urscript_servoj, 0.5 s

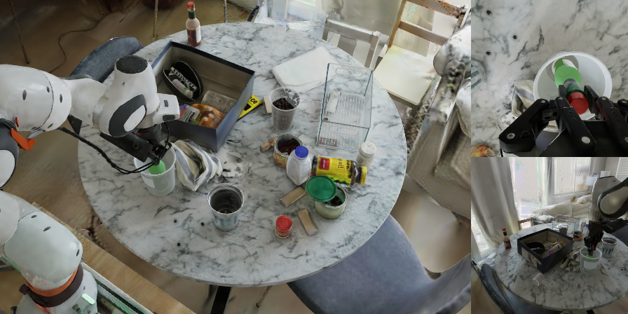R joints 1 -17 1 -157 0 141 3, 389 19 157, 0 0 -100, 2 100 0, 28. Camera -144 -608 1266, 48 32 -82, 56 -83 0
servoj([0.0210, -0.2934, 0.0241, -2.7326, 0.0028, 2.4580, 0.0440])
rq_move(169)

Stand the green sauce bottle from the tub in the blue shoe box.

servoj([0.0231, -0.4574, 0.0225, -2.6333, 0.0058, 2.1935, 0.0422])
rq_move(254)
